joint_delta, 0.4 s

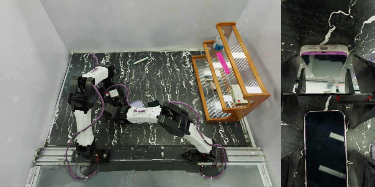R joints 71 132 97 -16 38 38, 263 185 32, 74 26 -62, 34 -94 1, 91. L joints -12 122 87 -62 5 -33, 318 205 17, -16 -6 -99, 37 -93 -1, 91. Camera -183 15 958, 51 3 -86, 0 -100 -3

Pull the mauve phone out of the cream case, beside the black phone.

R500500500499500500467 L500500500500500500475
